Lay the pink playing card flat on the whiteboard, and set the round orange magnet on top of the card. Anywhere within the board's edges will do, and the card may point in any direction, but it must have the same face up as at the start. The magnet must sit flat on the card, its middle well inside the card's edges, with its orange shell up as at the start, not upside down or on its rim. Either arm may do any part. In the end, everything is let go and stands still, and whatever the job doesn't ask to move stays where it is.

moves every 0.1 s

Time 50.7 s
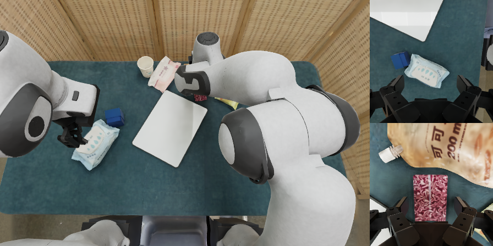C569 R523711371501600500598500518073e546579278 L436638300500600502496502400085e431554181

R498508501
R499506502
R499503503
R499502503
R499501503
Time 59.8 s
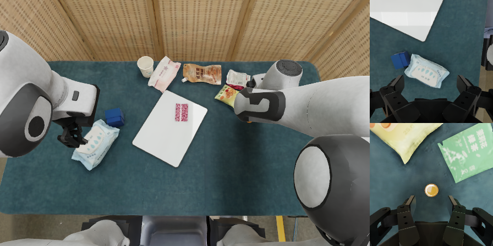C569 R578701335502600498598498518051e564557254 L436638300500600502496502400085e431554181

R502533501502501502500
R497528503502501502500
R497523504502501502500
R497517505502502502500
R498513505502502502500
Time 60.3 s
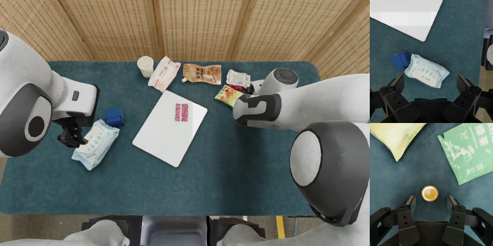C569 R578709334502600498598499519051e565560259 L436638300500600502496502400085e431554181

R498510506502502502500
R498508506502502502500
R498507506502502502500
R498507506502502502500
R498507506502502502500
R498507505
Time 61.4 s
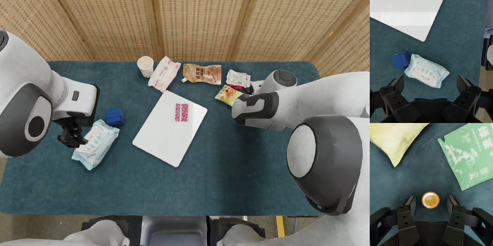C569 R578712336500600500599500517051e566562262 L436638300500600502496502400085e431554181

R500497499
R500498499
R500498498
R500498498
R500498498
R500498498
R500498498
R500498498500500500462
R500498498500500500462
R500498498500500500462
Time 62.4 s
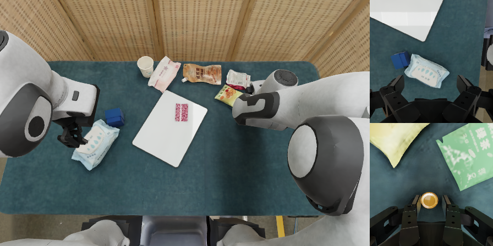C569 R578711336500600500599500517031e566562262 L436638300500600502496502400085e431554181

R498499498500500500477
R497500497499500500486
R498500497499500500486
R500500498499500500486
R500500498
R500500498
R500500498
R500500498
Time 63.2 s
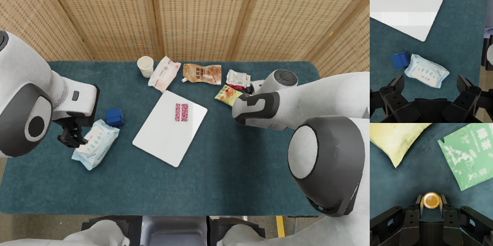C569 R578711336500600500599500517027e566562261 L436638300500600502496502400085e431554181

R499491498
R499482499
R483469502
R466457505
R442459508
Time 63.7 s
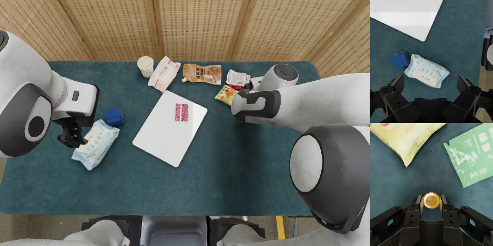C569 R573704336499600499598501518027e564559257 L436638300500600502496502400085e431554181

R424465509
R414476509
R413486508
R416494510
R420498513
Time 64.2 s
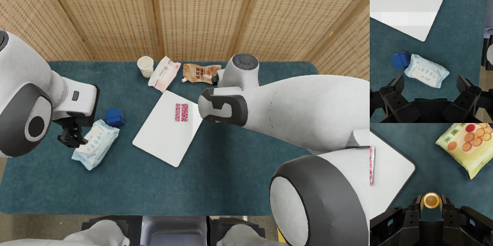C569 R539695337498600499598502518027e554556252 L436638300500600502496502400085e431554181

R422501517
R421505522501501497490
R424514524
R427522525
R445531523
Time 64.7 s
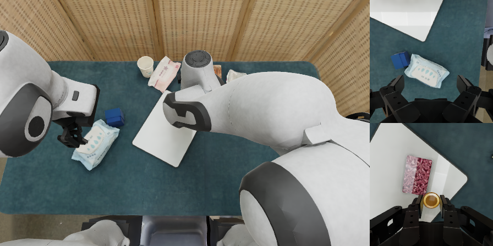C569 R509695339499600500598501518027e546558255 L436638300500600502496502400085e431554181

R462537522
R481536520
R493533520
R498527519
R499521519503501499490
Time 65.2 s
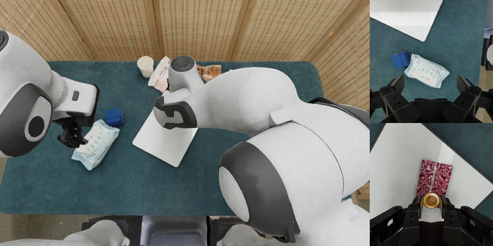C569 R502705340499600497598501518027e542565263 L436638300500600502496502400085e431554181

R499517518504501499490
R498514517504501499490
R498511517504501499490
R498509516504501499490
R498508516504500499490
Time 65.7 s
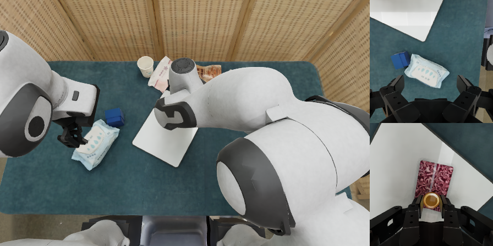C569 R502707340499600497599501517027e541566265 L436638300500600502496502400085e431554181

R498508516504500499490
R498508516503500499490
R498508513
R499507510
R499504506
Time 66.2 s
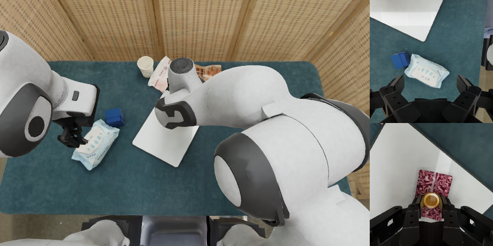C569 R502709344500600499599500517027e541568267 L436638300500600502496502400085e431554181

R499501502
hold
R500499498
R501498498
R501498498
R501498498
R501498498
R501498498
R501498498
R501498498
R501498498500500500520
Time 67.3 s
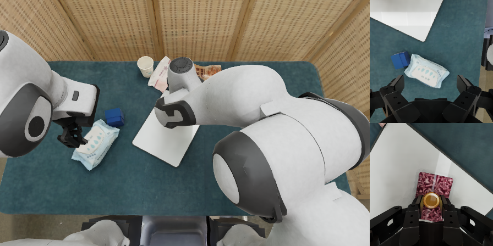C569 R502709344500600500599500517027e541568267 L436638300500600502496502400085e431554181

R501498498500500500520
R501488498500500500520
R501478498500500500512
R501456498500500500539
R502437496500500500538
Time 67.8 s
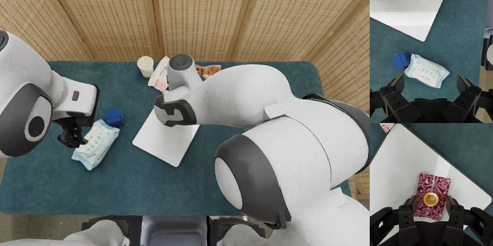C569 R502704346501600501598499517053e541566265 L436638300500600502496502400085e431554181

R501436494499500500538
R500443492499501501525
R500465490498501502513
R500486490497501502500
R500500490497501503500
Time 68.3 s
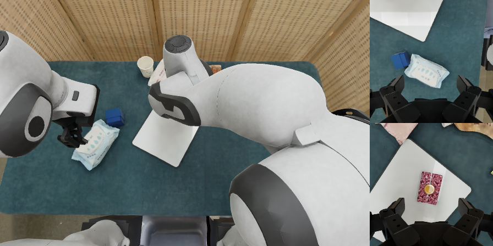C569 R502686346503600503598497517085e544559255 L436638300500600502496502400085e431554181

R499506492497501503500
R499505493497501503500
R497503495497501503500
R497502497498500503500
R498501499
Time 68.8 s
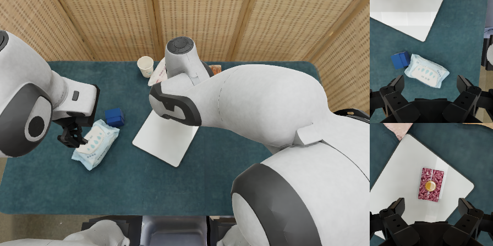C569 R502687344501600500599499516085e544559255 L436638300500600502496502400085e431554181

hold
hold
hold
hold
hold
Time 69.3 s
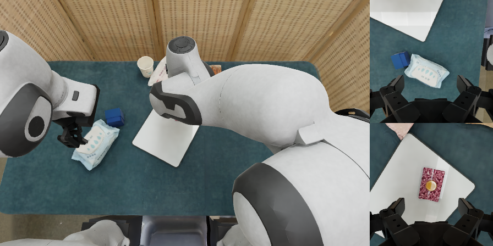C569 R502687344500600500599500517085e544559255 L436638300500600502496502400085e431554181

hold
hold
hold
hold
hold
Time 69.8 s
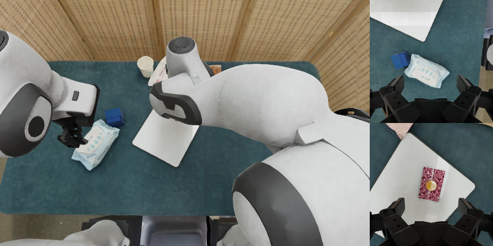C569 R502687344500600500599500517085e544559256 L436638300500600502496502400085e431554181

hold
hold
hold
hold
hold
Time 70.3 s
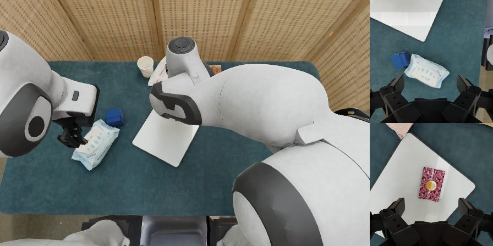C569 R502687344500600500599500517085e544559256 L436638300500600502496502400085e431554181

done
